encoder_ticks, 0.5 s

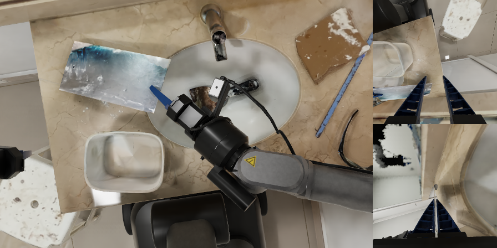R joints -29 -46 69 -112 38 32 81, 382 30 120, 70 62 -36, -27 -23 -93, 4. L joints -49 95 -54 -120 -87 -69 62, 297 322 177, -1 -8 -100, 20 98 -8, 40. Camera 317 -42 831, -2 2 -100, -15 -99 -2
1717,1528,2831,778,2477,2413,2969,4,1490,3130,1434,683,1058,1268,2758,40

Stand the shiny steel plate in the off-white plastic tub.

1395,1471,2918,585,2017,2663,2716,0,1490,3130,1434,683,1058,1268,2758,41
